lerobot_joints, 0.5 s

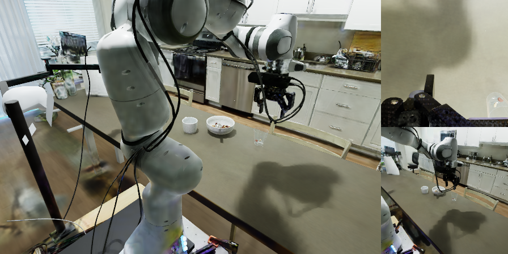R joints -1 -13 -7 -127 -3 118 -6, 492 -82 283, 3 -5 -100, 1 100 -5, 80. Camera -276 -360 640, 65 59 -48, 67 -74 0
{"j1.pos": -1.3, "j2.pos": -12.6, "j3.pos": -7.0, "j4.pos": -127.2, "j5.pos": -3.3, "j6.pos": 118.0, "j7.pos": -5.7, "grip.pos": 91}

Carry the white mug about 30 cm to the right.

{"j1.pos": 1.5, "j2.pos": -3.9, "j3.pos": -3.5, "j4.pos": -119.3, "j5.pos": 2.9, "j6.pos": 110.2, "j7.pos": 6.9, "grip.pos": 79}
